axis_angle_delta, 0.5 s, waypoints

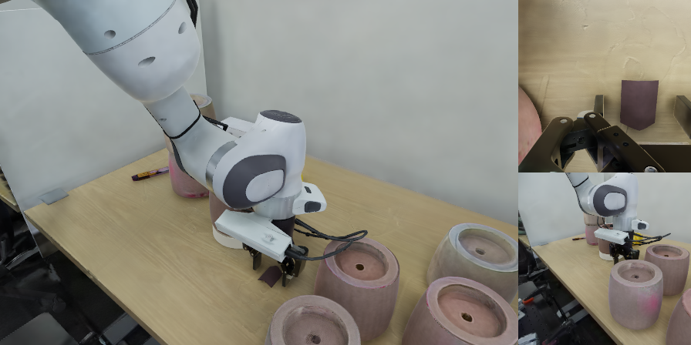R 482 -102 11, -6 0 -100, 0 100 0, 68. Camera 76 -368 556, 69 50 -52, 59 -81 0

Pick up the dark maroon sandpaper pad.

position: -0.1 0.0 0.2; rotation: 0.45 -0.74 -0.50 0.7; gripper: 6.6
